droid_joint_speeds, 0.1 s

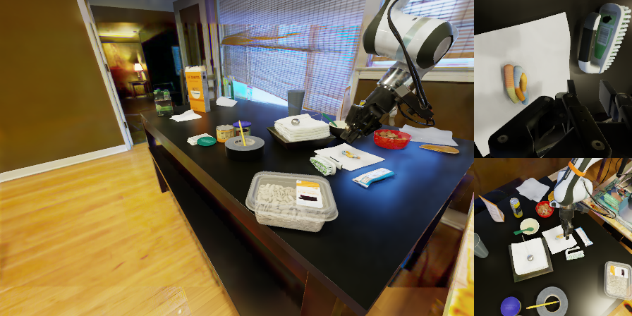R joints -44 17 14 -145 67 148 -67, 411 -147 90, 34 44 -83, 34 77 54, 30. Camera 167 504 330, 71 -54 -45, -62 -78 -5

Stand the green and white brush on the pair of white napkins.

[0.00, 0.04, -0.02, 0.01, -0.06, -0.09, 0.10, 0.65]
